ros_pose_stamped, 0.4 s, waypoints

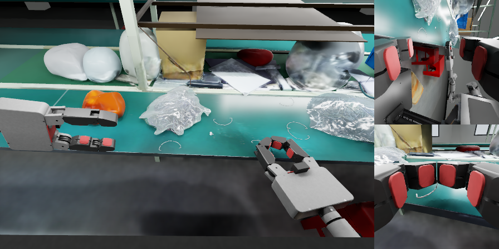R 582 -310 57, 97 21 -12, 21 -98 -1, 2. L 537 261 138, 18 -93 -32, 0 -32 95, 106. Base. Head 0 46. Camera 137 1 601, 69 0 -72, 1 -100 0
right_pose: {position: {x: 0.5822, y: -0.3099, z: 0.0569}, orientation: {x: -0.745, y: -0.075, z: -0.658, w: 0.075}}
right_gripper: {position: 0.0015}
left_pose: {position: {x: 0.5365, y: 0.2615, z: 0.1384}, orientation: {x: 0.810, y: 0.052, z: 0.075, w: 0.579}}
left_gripper: {position: 0.1060}
base: {forward: 0.0000, left: 0.0000, turn_left: 0.000}
head: {pan: 0.000, tilt: 0.800}

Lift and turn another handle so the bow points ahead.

right_pose: {position: {x: 0.5964, y: -0.2949, z: 0.0711}, orientation: {x: -0.722, y: -0.252, z: -0.603, w: 0.227}}
right_gripper: {position: 0.0000}
left_pose: {position: {x: 0.5361, y: 0.2618, z: 0.1381}, orientation: {x: 0.808, y: 0.053, z: 0.074, w: 0.582}}
head: {pan: 0.000, tilt: 0.796}
